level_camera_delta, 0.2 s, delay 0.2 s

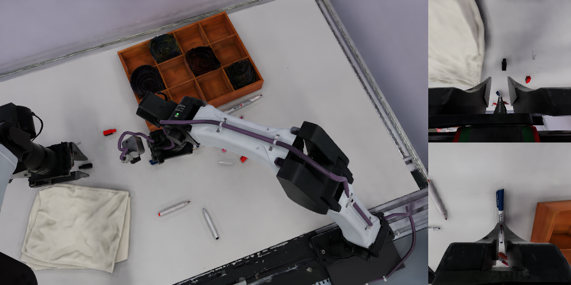R -104 733 182, -38 92 -14, -35 0 94, 9. L -343 704 134, 0 100 -2, -19 2 98, 39. Camera 755, 0 96 27, 100 0 0

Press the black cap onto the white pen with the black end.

R501500500499500500523 L500500501501500500499
